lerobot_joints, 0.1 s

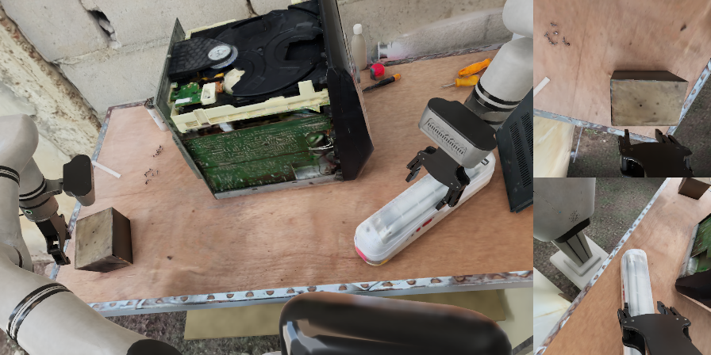R joints -66 -68 -29 -43 2 -83 58, 383 -78 87, -12 33 -94, 73 66 14, 63. L joints -36 -41 111 41 107 99 -88, 241 651 68, -15 31 -94, -90 -44 -1, 56. Camera 1 4 689, 54 29 -79, 16 -96 -24
{"right_j1.pos": -66.4, "right_j2.pos": -68.2, "right_j3.pos": -29.4, "right_j4.pos": -42.9, "right_j5.pos": 2.3, "right_j6.pos": -82.7, "right_j7.pos": 58.0, "right_grip.pos": 100, "left_j1.pos": -35.9, "left_j2.pos": -41.0, "left_j3.pos": 110.6, "left_j4.pos": 41.0, "left_j5.pos": 107.0, "left_j6.pos": 99.5, "left_j7.pos": -88.2, "left_grip.pos": 89}

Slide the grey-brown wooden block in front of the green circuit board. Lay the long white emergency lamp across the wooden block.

{"right_j1.pos": -67.4, "right_j2.pos": -68.5, "right_j3.pos": -29.2, "right_j4.pos": -44.9, "right_j5.pos": 2.0, "right_j6.pos": -80.1, "right_j7.pos": 57.3, "right_grip.pos": 100, "left_j1.pos": -35.1, "left_j2.pos": -41.9, "left_j3.pos": 110.1, "left_j4.pos": 45.8, "left_j5.pos": 106.4, "left_j6.pos": 99.6, "left_j7.pos": -90.8, "left_grip.pos": 89}
